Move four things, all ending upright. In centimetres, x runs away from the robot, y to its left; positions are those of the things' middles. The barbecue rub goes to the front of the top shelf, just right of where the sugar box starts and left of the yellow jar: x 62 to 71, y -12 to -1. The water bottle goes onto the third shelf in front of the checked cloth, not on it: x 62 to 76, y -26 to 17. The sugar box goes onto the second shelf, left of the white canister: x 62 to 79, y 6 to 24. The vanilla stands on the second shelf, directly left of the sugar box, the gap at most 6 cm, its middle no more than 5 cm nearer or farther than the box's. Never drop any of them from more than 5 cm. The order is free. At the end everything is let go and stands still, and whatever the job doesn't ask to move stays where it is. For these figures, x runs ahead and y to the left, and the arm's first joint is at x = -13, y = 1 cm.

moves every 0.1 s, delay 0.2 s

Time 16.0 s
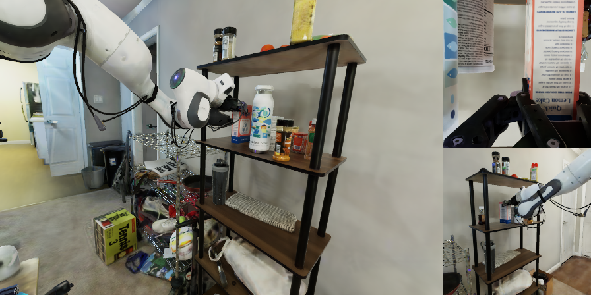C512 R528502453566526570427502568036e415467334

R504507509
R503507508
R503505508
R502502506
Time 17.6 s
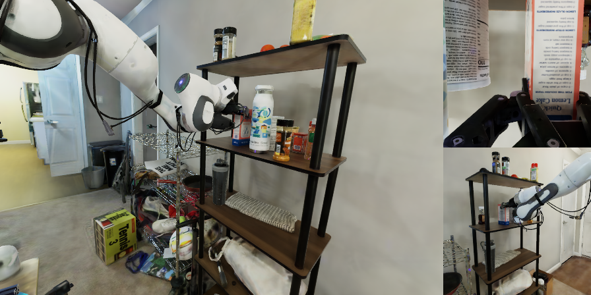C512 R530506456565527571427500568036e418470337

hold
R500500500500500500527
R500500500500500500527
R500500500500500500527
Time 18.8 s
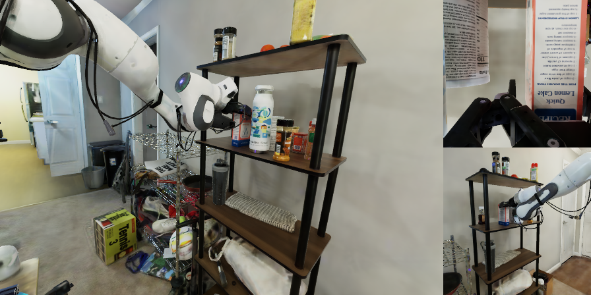C512 R530505457565527571427500568063e418470337

hold
R499498499
R490496489
R481495479499500500500
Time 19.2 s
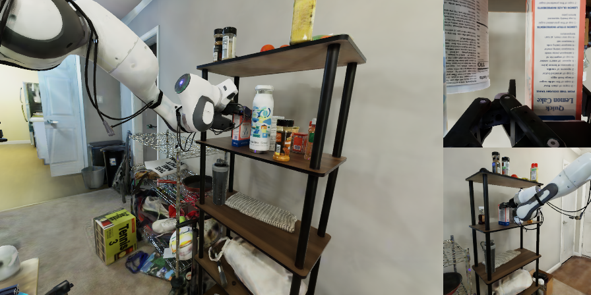C512 R530506457565528570427499568063e418470337

R471493469498500501500
R464491461
R460491457
R461492452497500501500
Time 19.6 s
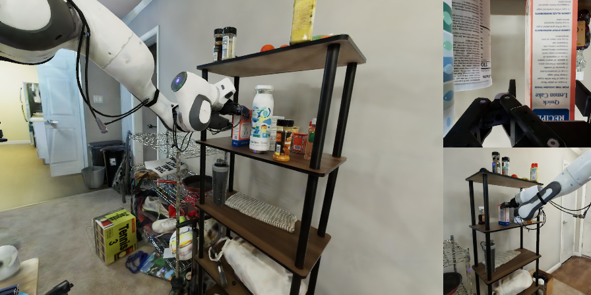C512 R527506453565529570427499568063e415467334

R464493449496501502500
R468493447495502503500
R480494444492504505500
R490495443490505508500
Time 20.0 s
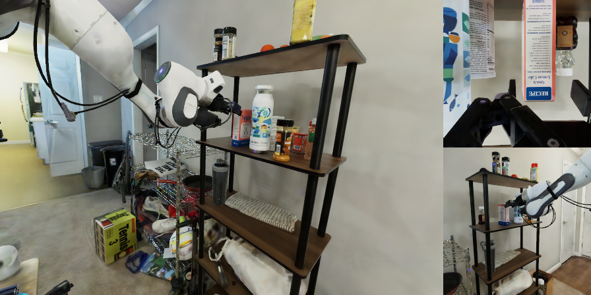C512 R517504442564531570427499568063e407460324

R498494445489506510500
R507493449488506511500
R514494454489506510500
R516494462490506509500
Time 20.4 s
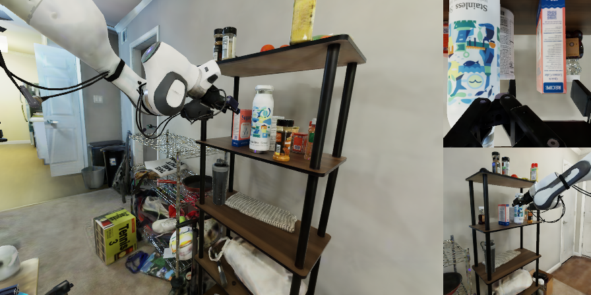C512 R514502428564542564430499571063e399455313

R515495472492505508500
R513494484495504506500
R513493489496503505500
R512493492497503504500
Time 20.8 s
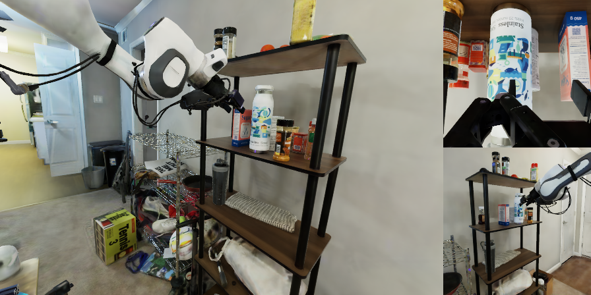C512 R518502416563554555434500575063e394453308

R513493492498503504500
R513492492498503504500
R512492493498503504500
R512492493498503503500
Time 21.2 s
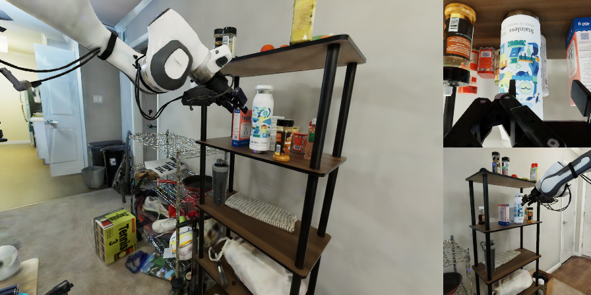C512 R520502413562559551436501577063e394453307

R512491493499503503500
R511492494499502503500
R509493497
R508493499
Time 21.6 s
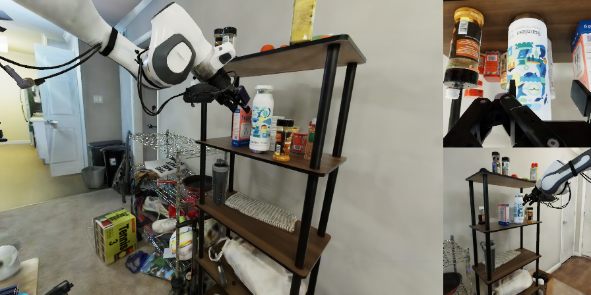C512 R521501410561562549437501578063e394453307

R507493500
R507494501
R507494501
R506495501
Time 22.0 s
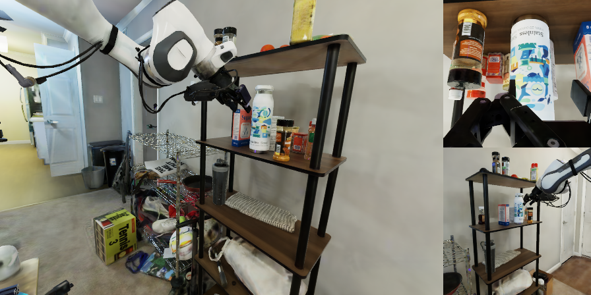C512 R522501409561563548438501578063e394453307

R504497503
R503499504
R501501505
R501502504
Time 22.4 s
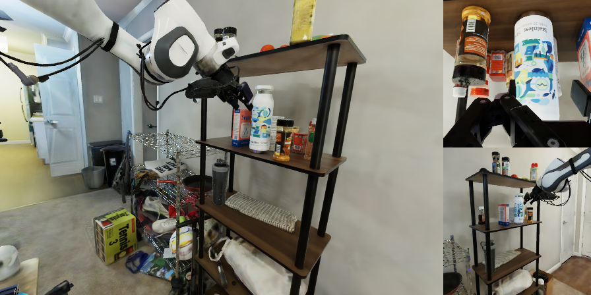C512 R523499409561563548438500579063e394453307

R500501502
hold
hold
hold
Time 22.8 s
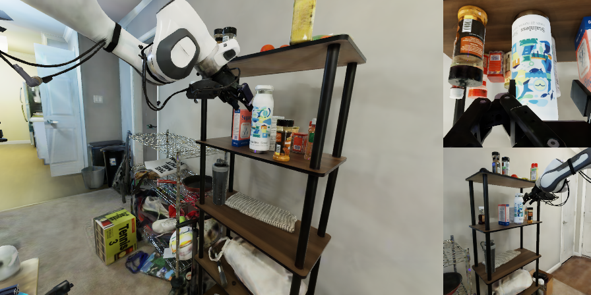C512 R524500410561563548438499579063e395453307

hold
hold
hold
hold
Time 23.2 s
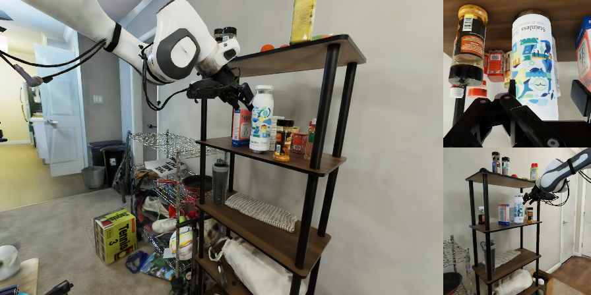C512 R524500410561563548438500579063e395453308

R509499507502500497525
R518498515504500495525
R530498524506500493524
R538499531506500492515
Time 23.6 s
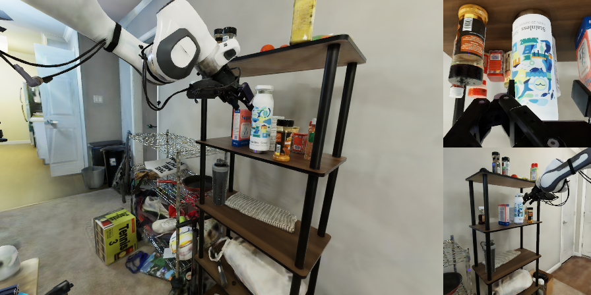C512 R524499410561563548438500578069e396453308

R535501528505500493507
R535501528504501494500
R532499525503500496500
R529497523503500496500
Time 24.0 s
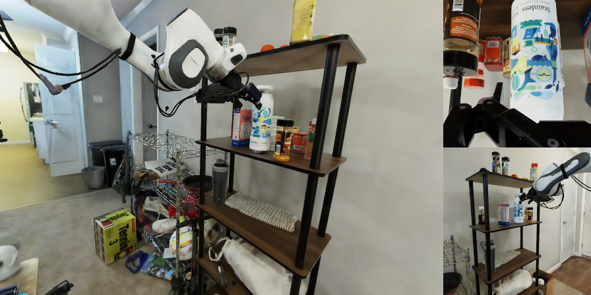C512 R532499416564557551438500578088e401455313

R524496519502500497500
R521497517502501497500
R518498515502501498500
R516499513
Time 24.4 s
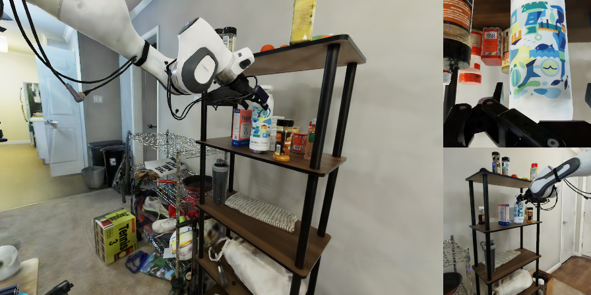C512 R538499421565555552438500578088e407458319

R515499511
R514499510
R514500509
R514500509
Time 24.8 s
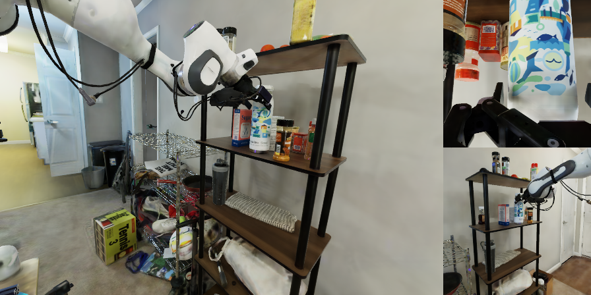C512 R541499424566554552438501578088e410460321

R511501507
R509501505
R506502503
R505502501
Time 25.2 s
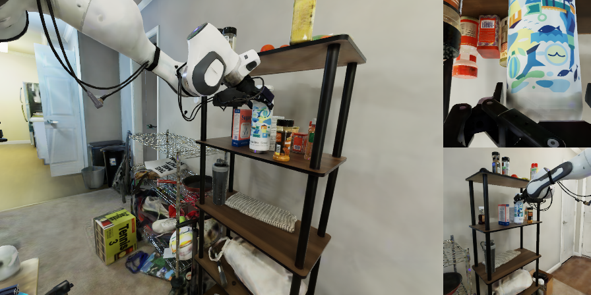C512 R544498426566553552438501578088e412461323

R504502500
R504502500
R503502500
R503501500
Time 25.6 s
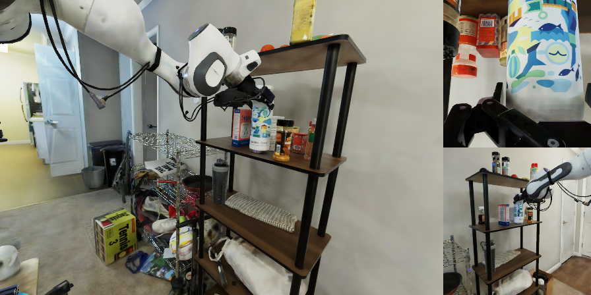C512 R544499427566553552438501578088e413461324

hold
hold
hold
hold
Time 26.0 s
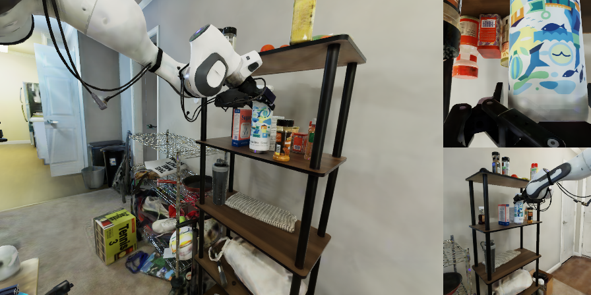C512 R545499427567553552438501579088e413462324

hold
hold
hold
hold
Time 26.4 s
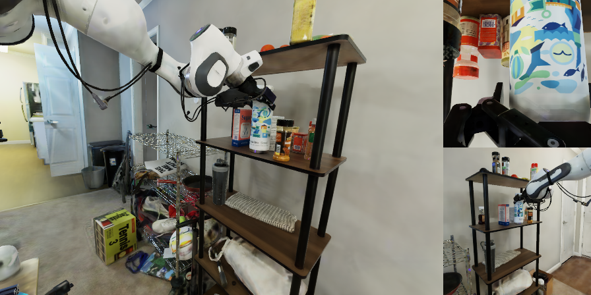C512 R545499427567553552439500579088e413462324

hold
hold
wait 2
R499500499500500499460
R499500499500500499460
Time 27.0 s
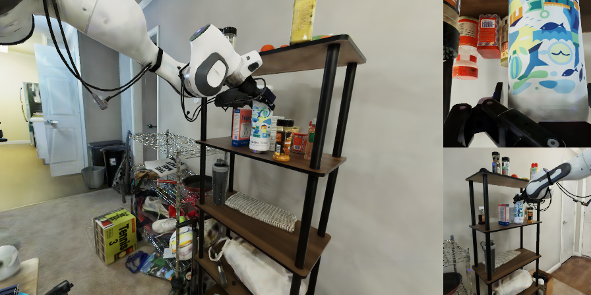C512 R545499427566554552438500579088e413462324

R499500500500500499460
R499500500500500499460
R499500500500500499460
R499500499500500499460
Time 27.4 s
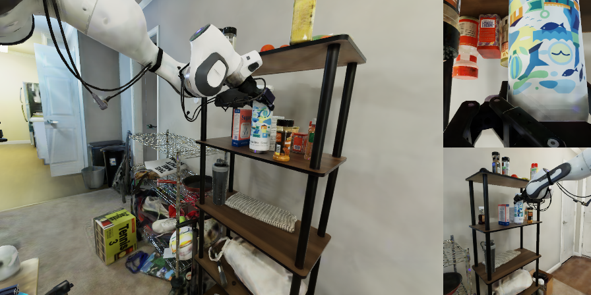C512 R545499427566553552438500579078e413462324

hold
hold
hold
hold
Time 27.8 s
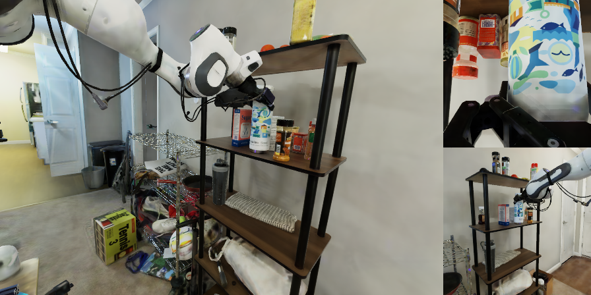C512 R545499427567553552439500579078e413462324

R499491499
R498482498
R498483498
R498483498
R498485498
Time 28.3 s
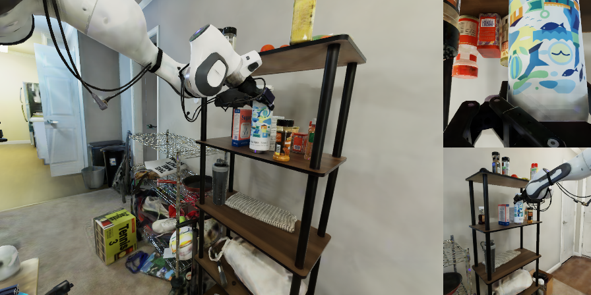C512 R545498427567553552438500579078e413462324

R498487498
R499488498
R499489498
R499492499
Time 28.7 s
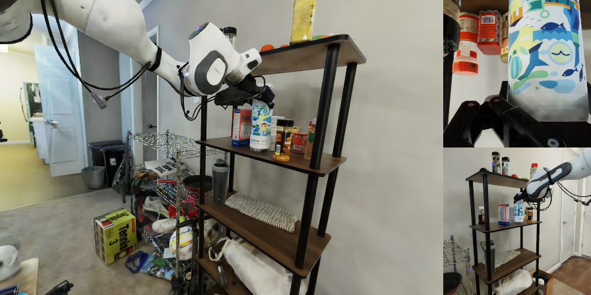C512 R545497427567553552438501579078e413461323

R501495500
R501498501
R502501502
R502502503
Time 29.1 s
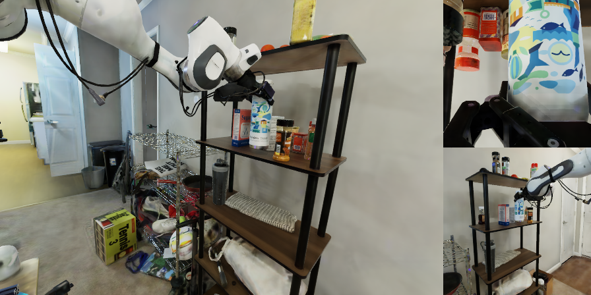C512 R544494426567553552438500579078e412461323

R502502503
R502501503
R502501502
R503501502
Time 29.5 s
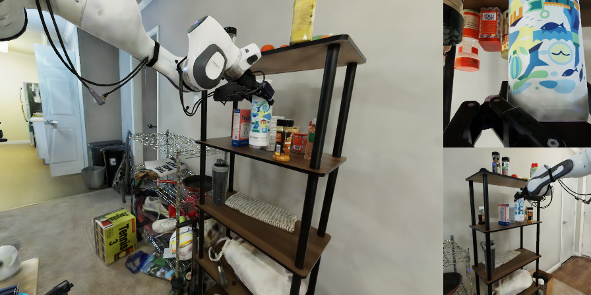C512 R544494426567553552438500579078e412461323

R503501501
R502500501
hold
hold
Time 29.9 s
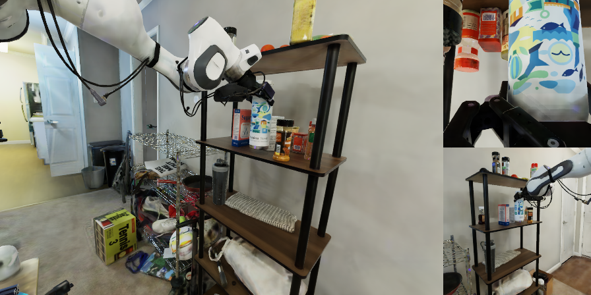C512 R544495426567553552439500579078e412461323

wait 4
R488499490
R477498480
R466498471
R455499463
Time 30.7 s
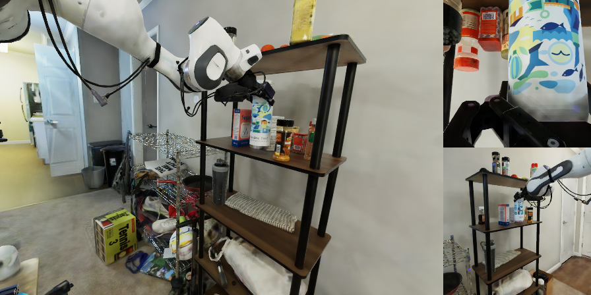C512 R545494426567553552439500579078e412461323

R448500459499499501490
R455502465
R454504464
R453507464
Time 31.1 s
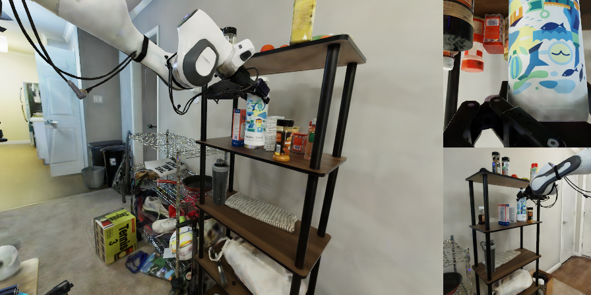C512 R537493420567553552439500579078e405457317

R450509461
R457508467
R461518468499500500490
R465528468
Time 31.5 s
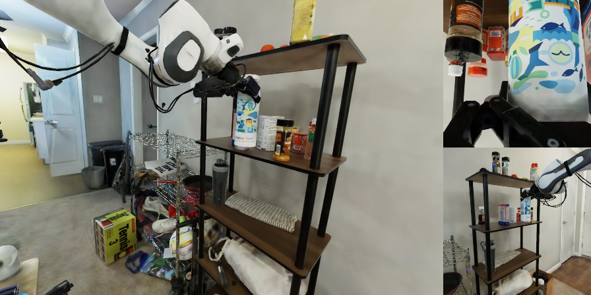C512 R528493412566554552438500579078e397454309

R468537467499501500490
R477545471
R485548475499502500490
R491550480
